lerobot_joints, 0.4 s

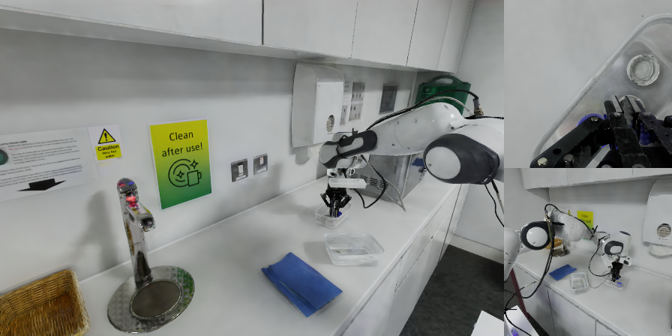R joints -3 36 -18 -85 17 112 12, 653 -186 27, -7 11 -99, 63 78 4, 11. Camera 141 643 539, 75 -58 -32, -61 -79 0
{"j1.pos": -3.3, "j2.pos": 35.5, "j3.pos": -18.3, "j4.pos": -85.0, "j5.pos": 17.4, "j6.pos": 112.1, "j7.pos": 12.0, "grip.pos": 13}

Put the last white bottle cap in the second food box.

{"j1.pos": -3.5, "j2.pos": 33.7, "j3.pos": -18.9, "j4.pos": -82.1, "j5.pos": 16.7, "j6.pos": 107.5, "j7.pos": 12.6, "grip.pos": 13}
